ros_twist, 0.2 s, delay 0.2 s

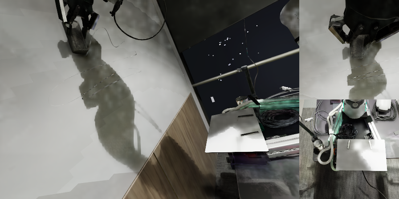R 653 274 698, 79 15 -59, 3 -98 -20, 50. Camera 238 599 437, 60 -78 -17, -76 -48 -45

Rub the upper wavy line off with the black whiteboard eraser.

twist: {linear: {x: 0.001, y: -0.012, z: -0.001}, angular: {x: 0.00, y: 0.00, z: 0.00}}
gripper: {position: 0.010}
